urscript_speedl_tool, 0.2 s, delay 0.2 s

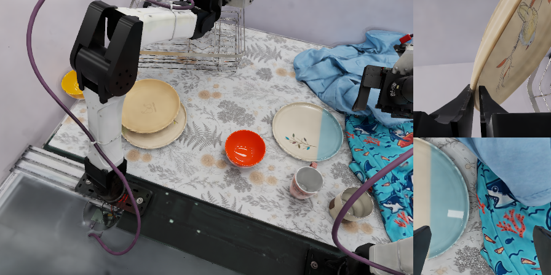R 431 548 395, 12 82 56, 98 0 -21, 91. L -11 425 756, 9 13 99, 4 99 -14, 5. Camera 697, 0 87 49, 100 0 0

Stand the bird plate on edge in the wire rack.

speedl(in_tool([0.000, 0.000, 0.000, 0.00, 0.00, 0.00]), a=5) # right
rq_move(1) # right
speedl(in_tool([-0.003, -0.006, -0.003, 0.00, 0.00, 0.00]), a=5) # left
rq_move(255) # left
